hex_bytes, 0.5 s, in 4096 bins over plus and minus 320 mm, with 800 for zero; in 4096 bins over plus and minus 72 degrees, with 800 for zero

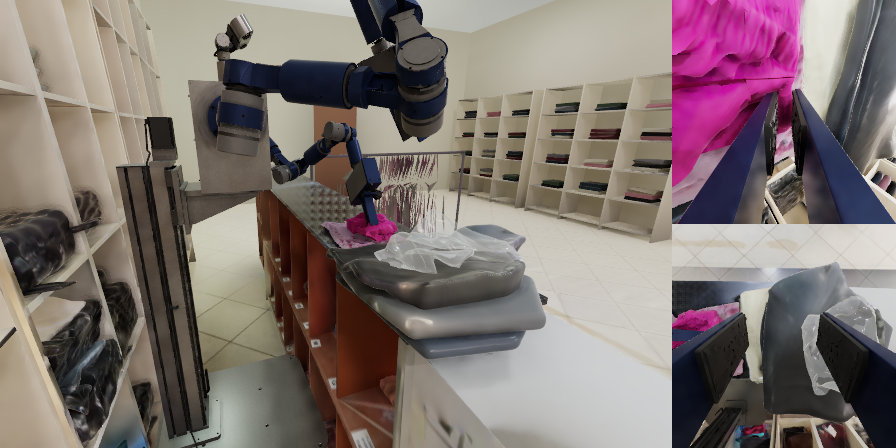R 164 2 694, 45 88 16, 34 0 -94, 50. L 107 253 899, 20 81 -55, 28 -59 -76, 9. Camera 320, 0 28 96, 100 0 0

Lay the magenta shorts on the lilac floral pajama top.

8008008008008008006DC7FB7F586F7BC7FE80AB3A
